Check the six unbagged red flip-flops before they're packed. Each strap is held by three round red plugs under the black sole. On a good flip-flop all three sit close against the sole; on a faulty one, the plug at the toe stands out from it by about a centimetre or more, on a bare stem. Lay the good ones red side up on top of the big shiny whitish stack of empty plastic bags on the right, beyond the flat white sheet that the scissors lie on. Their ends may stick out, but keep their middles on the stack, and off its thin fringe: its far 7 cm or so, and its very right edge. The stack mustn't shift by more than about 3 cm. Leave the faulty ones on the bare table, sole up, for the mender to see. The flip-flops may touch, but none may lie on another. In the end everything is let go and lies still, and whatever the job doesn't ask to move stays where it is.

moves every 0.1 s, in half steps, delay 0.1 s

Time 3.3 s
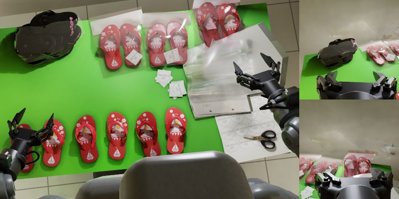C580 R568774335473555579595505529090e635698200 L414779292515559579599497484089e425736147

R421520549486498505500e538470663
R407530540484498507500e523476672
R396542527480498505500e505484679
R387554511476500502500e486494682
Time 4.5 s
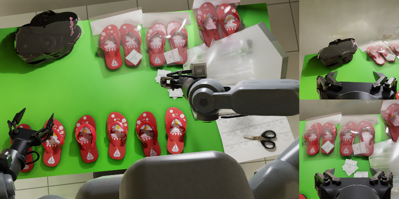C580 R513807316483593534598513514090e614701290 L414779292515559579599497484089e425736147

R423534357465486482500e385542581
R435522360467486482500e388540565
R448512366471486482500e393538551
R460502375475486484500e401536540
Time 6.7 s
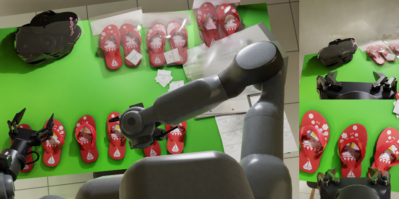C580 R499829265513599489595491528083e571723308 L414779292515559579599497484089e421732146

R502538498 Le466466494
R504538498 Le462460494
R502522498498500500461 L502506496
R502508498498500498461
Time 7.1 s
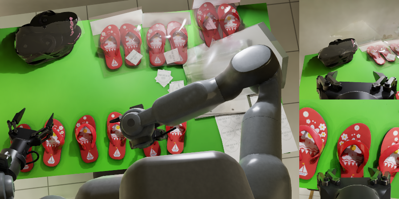C580 R499835265513599489595491528078e570726307 L414779292515559579599497484089e418729145

R500502500500500500472
R498502500500500500486
R498500500500500500486
R500500500500500500486
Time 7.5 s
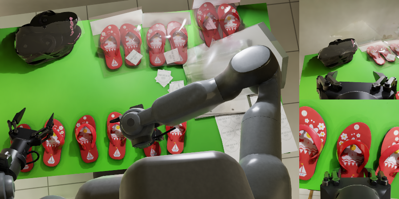C580 R499836265513598489595490528060e570726307 L414779292515559579599497484089e418728145

R498472500500498502490
R498444502
R483438511501492514490
R473448518502488526490 Le474472498
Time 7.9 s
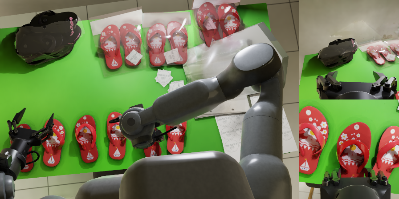C580 R497828265510599488595494531060e573723307 L414779292515559579599497484089e417727145

R473462518504484532490 Le468466498
R473470520504484534490 L502502496
R477474517502484532490
R479476519504484532490
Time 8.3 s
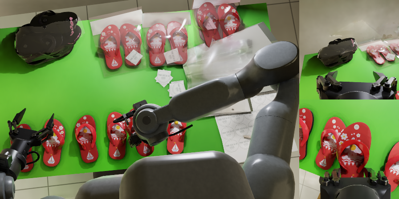C580 R489821268486599490589517543060e585718306 L414779292515559579599497484089e413724145

R477476519504484532490e572488471 Le470468500
R479478517502484532490 Le466462502
R475478516502486532490 L500502496
R477478517502486532490
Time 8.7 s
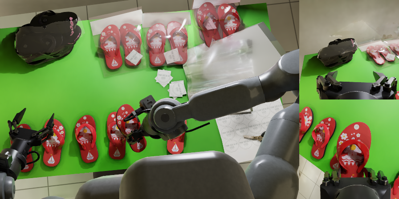C580 R483816270466593489577534554060e596716301 L414779292515559579599497484089e411721145

R477478515502484532490
R479480519502486532490 Le474470502
R477480519502486532490 Le470468504
R479482519502484530490e523484487
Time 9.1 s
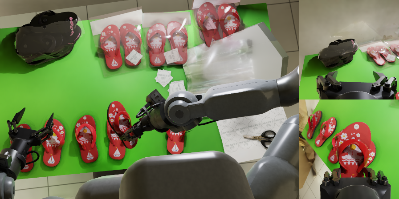C580 R475810272443580484556553564060e606714295 L414779292515559579599497484089e409718145

R477482519502484530490e514484495 L513510491507506488492
R477482523504484530490 L527520484514512477492
R477482523504484532490 L524536471512512473495
R475482520502484532490 L524536471512512471500
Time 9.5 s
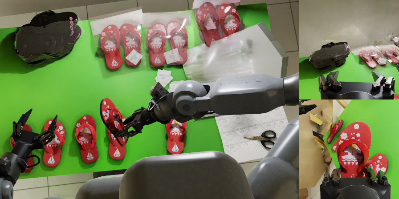C580 R470805274429567477535561571060e608713293 L419780290526551582596489476083e409717144

R475484518502486532490 L522536471512512471500
R471482516502484532490 L520534475514512473500
R471484514502482532490 L519534477514512473500
R469482518504484532490 L521532477514512473500
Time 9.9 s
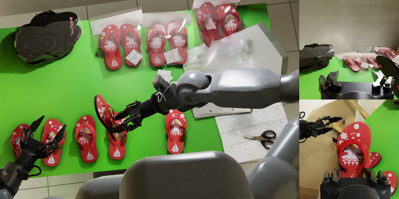C580 R463799277417545467506566575060e606716294 L427786284547532582587471461082e410721146

R469482518504484532490 L519532477514512473500
R467480516502482532490 L519534477512512473500
R467482516502482532490 L517534477512510473500
R465482516504484532490 L517532477514510473500
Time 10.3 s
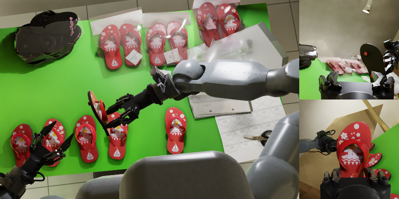C580 R458793280414525456480563575060e598722297 L434790279561511579575459448082e409730151

R467484514504484530490 L515532479512510475500
R471486510502486526490 L509530485509508481500
R475490510501490520490 L505524488507504484500
R484494505501494510490 L498516496503500492500
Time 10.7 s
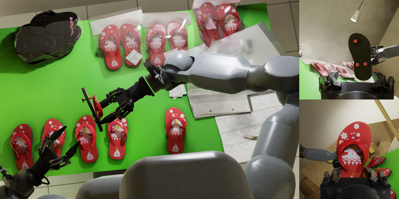C580 R454790282415510449463557573060e589728299 L438794275567496574564453439082e409738156

R486492505501496510490 L496514496502500494500
R488488503501494512490 L498510494505502492500e477504519
R486494505501494510490 L498512494503500492500e473500520
R486492505501496510490 L499514492500502494500
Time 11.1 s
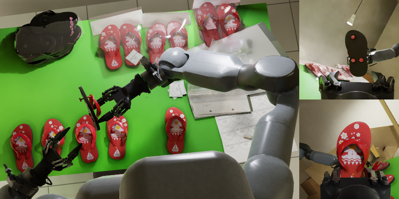C580 R451788282417504445455553572060e583732300 L440796274569488571559451435082e408743160

R488492503499496510490 L496512494502502494500
R490492503499496508490 L494510498502500494500
R488492505501496508490e474504506 L496512498502500494500e477500517
R492492503502498506490 L494510498e469490514
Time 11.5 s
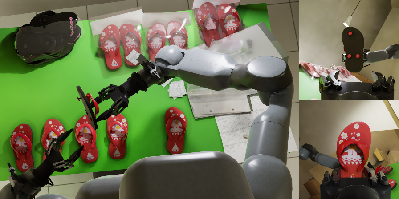C580 R450787283418498442449550570060e580734300 L442797273570482569554450432082e407744163

R496498500 L490508497
L490504499
L490504501
L490504501
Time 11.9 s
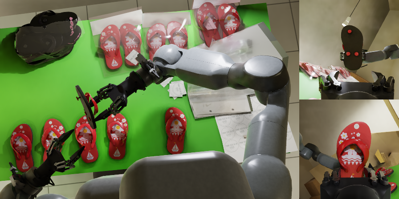C580 R449787283418498442449549570060e578734301 L442797273571482568553450431082e404744165

L488504499
L492504497
L496502500
hold
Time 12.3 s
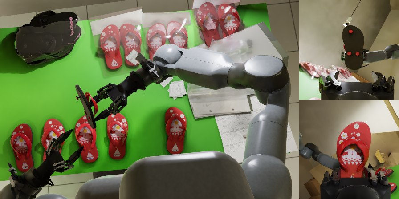C580 R449787283418498442449549571060e578734301 L441798273570483569554450432082e404744164

hold
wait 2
L513490519504498494500
L528480536509498491500
L535476546511498491500
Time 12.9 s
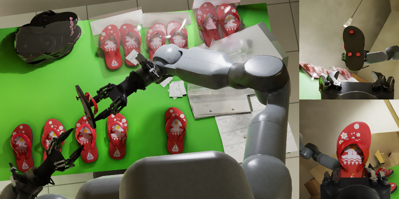C580 R449786283419498442449549571060e578734301 L444796276569479569553450432082e405745166

L533476546509498491500
L534482538506498492500e503518518
L534488532504498496500e497512518
L533494524
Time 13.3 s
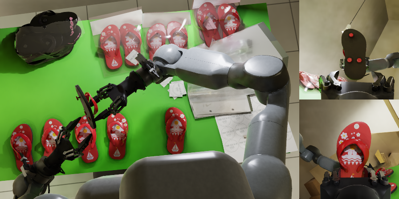C580 R449786283419498442449549571060e578734301 L450793284566472570553450431082e407750169

L531494522
L517496515502502498461
L506496506502502498461
L500500502500500500473
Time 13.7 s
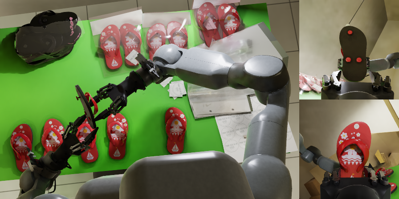C580 R449786283419498442449549570060e578734301 L454792286566471569552451430057e407751170

L502500500500500500488
L502500500500500500488
L502500500500500500488
R500502500500500500524
R500502500500500500524
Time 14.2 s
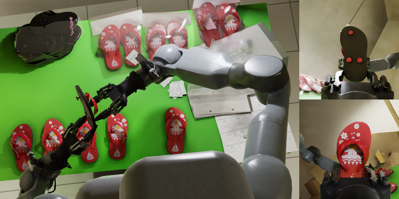C580 R449786283419498442449549570063e578734301 L454792286566472569552451430057e407752170

R500500500500500500519
R500500500500500500505
hold
hold
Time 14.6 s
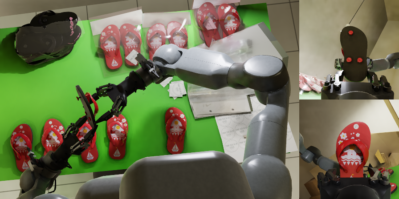C580 R449786283419498442449549570082e578734301 L454792286566471569552451430057e407751170

hold
R525508516 L476500494498500506490
R550514529 L453502487493498510490
R561518542 L454516505487498521490
R561516542 L471528522482498529490
R562518536506498498500 L478522531482498533490
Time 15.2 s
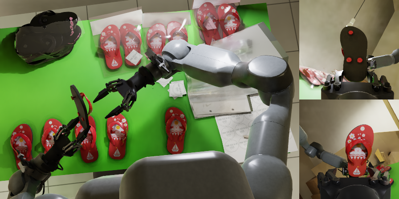C580 R460789289419498441448549570082e581733300 L446796288568488572560452436057e401745169

R564520530512494497500 L480524531482498533490
R559522514522486493500 L480522531482498531490
R554522499529480492500 L480524533482498531490
R549516491530476494500e500446526 L480524531482498531490
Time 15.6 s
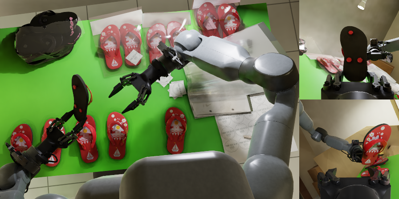C580 R472794291425510435443541571082e583728302 L441804294566515573572459444057e393737169

R545514489532476494500e500442526 L480522533482498531490
R545516487533476492500 L482524533482498531490
R543514489530478494500 L482522533484498531490
R545516489530478494500 L482522533484498531490
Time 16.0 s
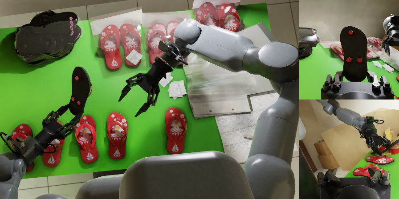C580 R480798289436526428434529569082e584719305 L437810299559538571581467451057e387733172

R545516489533476492500e503436518 L480520537482500533490
R543512489533476492500e501430518 L482520537482500531490
R545512489531476492500 L484520537484498531490e485516539
R545514487530476494500 L486532533484498529490e493526544
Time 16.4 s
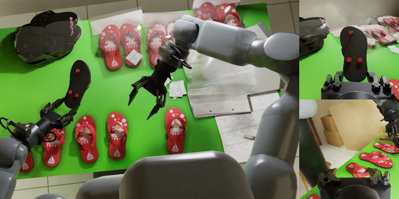C580 R491804286453549427422516561082e585707308 L431818306543564564589483457057e382733180

R545514487530476494500 L488538533486500525490
R543512485530476494500 L493552522491500515490
R543512487530478494500e508442503 L497560512
R545512487530478494500e508442501 L498554502
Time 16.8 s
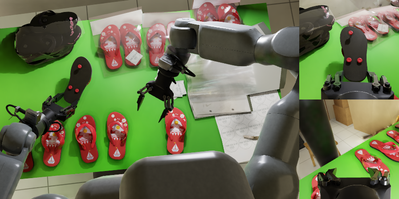C580 R500808284467567433414507550082e587697309 L429828311535572559590490458057e382738187

R547514487533476492500 L496538500
R543514485530476494500 L498518502500500500520
R543512483528476494500 L500506502500500500520
R545514485531478492500 L500500504502500500515e489490509
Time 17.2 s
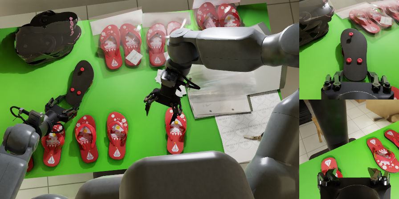C580 R510813283481582446406502535082e589688308 L429832310535573559590490458071e383740188

R543512485530478494500 Le487490509
R543512481530476494500 L490476493
R543514481530476494500 L487450489
R541514481528476494500 L485438487
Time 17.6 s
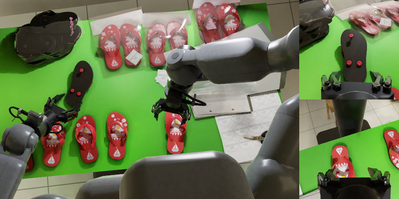C580 R519817281493594465402500519082e590682307 L428828309535572559590490458075e380736187

R543514481528476494500 L487438483
R525506484516486495500 L487444483
R509498487e490488503 L489454487
L491464489
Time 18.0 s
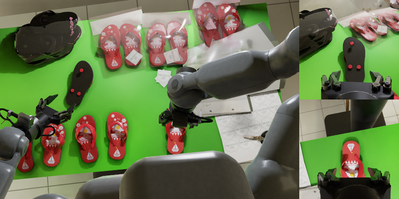C580 R524819279499597477400501509082e589680307 L425817306535572560590490458075e376727184

L496478494e482466505
L498482494e482466507
L496482494
L496482494
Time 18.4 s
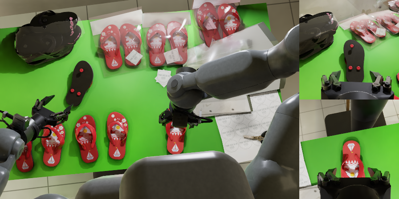C580 R524819279499597477400501509082e589679308 L424812305535572560590491458075e374721183

L496484496
L498488496
L498490498e488476507
L500490498e485474509
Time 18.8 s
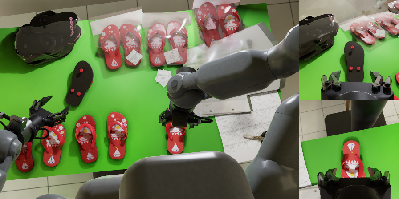C580 R525819280499597477400501509082e589679308 L423810304535572560590490458075e373718182

L498488498
L500490496
L500494498
hold
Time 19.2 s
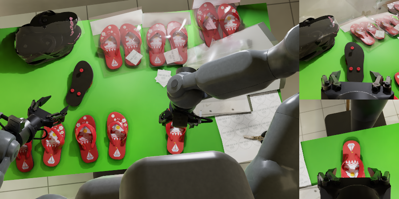C580 R525819280499597477400501509082e589679308 L423808304535572560590491458075e372716182

hold
hold
hold
R499522484
R498542470
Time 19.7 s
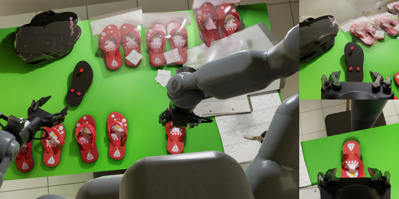C580 R524820280499598478400501510082e588681308 L423808304535572560590491458075e372715182

R501552456496498500500
R501552458
R502550472
R503546478
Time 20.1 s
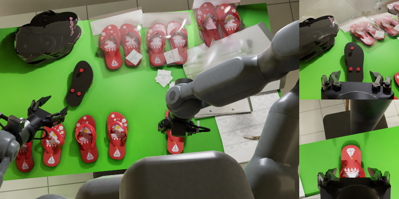C580 R524830272499597477400501509082e584688310 L423808304535572560590491458075e372715182

R503542488
R503540492
R502524496500500500462e486510505
R502508496500500500462e490498503
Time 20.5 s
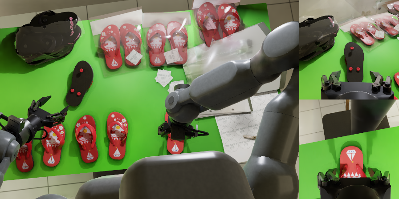C580 R524836271499597476400501509077e582693311 L423808304535572560590491458075e372715182

R502500500500500500473
R500500500500500500485
R500500500500500500485
R500500500500500500485
R500472500
R500444502500500502490
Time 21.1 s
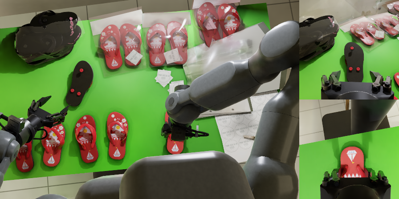C580 R525835270499597476400501509060e584690310 L423808304535572560590491458075e372715182

R493436514503502516490
R489442521504502528490
R492454526504504534490e593454450
R492462530506504536490e594466442
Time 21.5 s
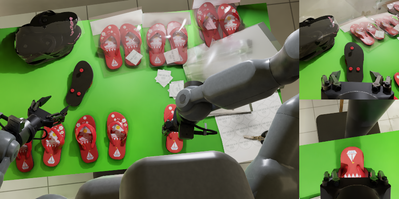C580 R521824273481596478402483509060e596683304 L423808304535572560590491458075e372715182

R498466530506506536490
R496466528506506536490
R494468528506506536490
R492466528504506536490
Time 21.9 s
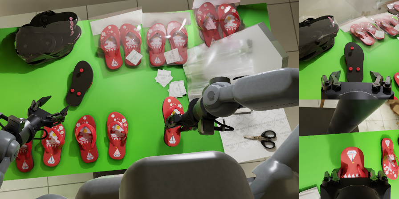C580 R517817278456588482410457508060e613680291 L423808304535572560590491458075e372715182

R496468530504506536490
R496470534506506536490
R496470532506506536490
R496470530506506536490
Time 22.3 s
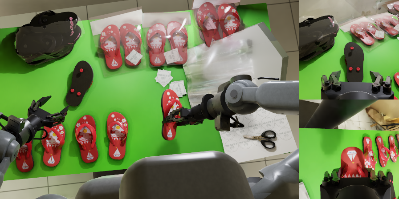C580 R514810283435575485424436507060e624682280 L423808304535572560590491458075e372715182

R498474526504506536490
R496474524504504536490
R496474526504504536490
R496474526504504536490
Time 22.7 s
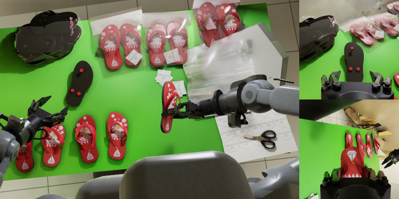C580 R510801289415551490448415506060e629687273 L423808304535572560590491458075e372715182

R496478524504502534490
R495478522506502534490
R493476522506502534490
R493478520504502534490
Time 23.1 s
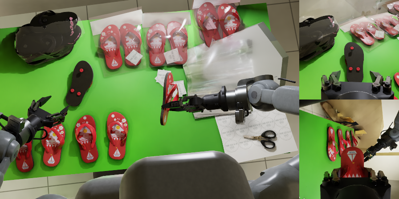C580 R508793295404526493474404503060e627694276 L423808304535572560590491458075e372715182

R491478519504500534490
R491478517504500536490
R489478519504500536490
R489480517504500534490
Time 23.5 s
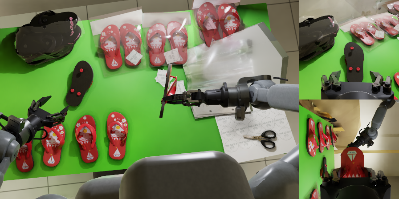C580 R506785300400499495501400499060e621703283 L423808304535572560590491458075e372715182

R487478519506500534490
R487476519506500536490
R489490509503500520490
R492506499
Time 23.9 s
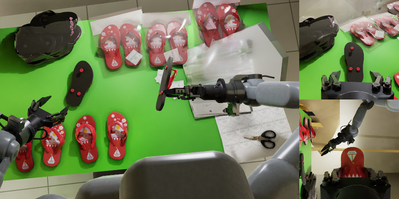C580 R504779304403477495523403496060e615712287 L423808304535572560590491458075e372715182

hold
hold
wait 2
R521512509493504486490 L494508474500496502507
R547524519486508471490 L489514445502490504507
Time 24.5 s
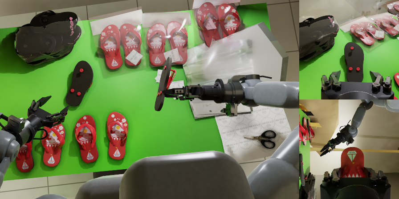C580 R504781304402479495521402497060e615712287 L422808303535572560591491459076e373715181

R564522526486512465490 L488518431502488504505
R564520528486514465490 L488514433504488504500
R564516526486514467490e556442433 L484514435504488504500
R564516526486512467490 L486516433502488504500
